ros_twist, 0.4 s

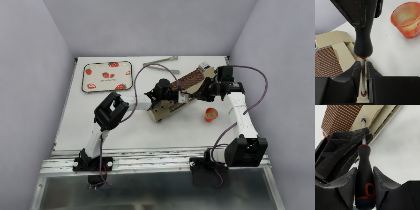R 303 -236 210, 53 32 -79, -26 -82 -51, 26. L 344 -208 143, 9 -98 -16, -86 0 -52, 6. Camera -189 -6 958, 50 -3 -86, -1 -100 3

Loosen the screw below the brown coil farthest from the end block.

right_twist: {linear: {x: 0.020, y: -0.003, z: 0.016}, angular: {x: -1.01, y: -0.66, z: 1.60}}
right_gripper: {position: 0.000}
left_twist: {linear: {x: 0.000, y: 0.000, z: -0.001}, angular: {x: 0.00, y: 0.01, z: 0.00}}
left_gripper: {position: 0.004}
